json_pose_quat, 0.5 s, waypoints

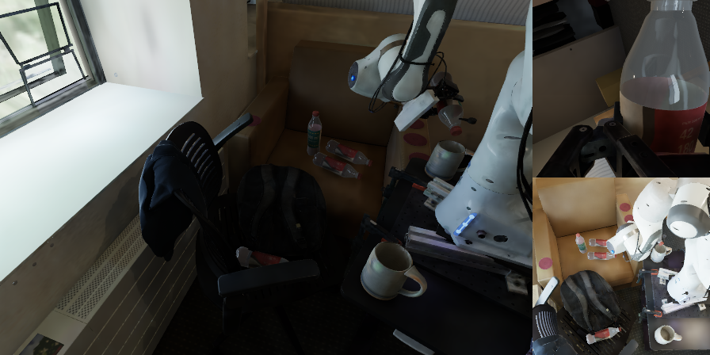R 139 -331 160, -73 -62 -29, 43 -10 -90, 62. Camera 119 683 588, 43 -63 -65, -82 -57 1
{"arm": {"position": [0.139, -0.331, 0.160], "rotation": [0.151, -0.465, -0.654, 0.577], "gripper": 0.062}}

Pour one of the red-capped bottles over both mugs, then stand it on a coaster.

{"arm": {"position": [0.138, -0.333, 0.162], "rotation": [0.161, -0.452, -0.661, 0.577], "gripper": 0.022}}
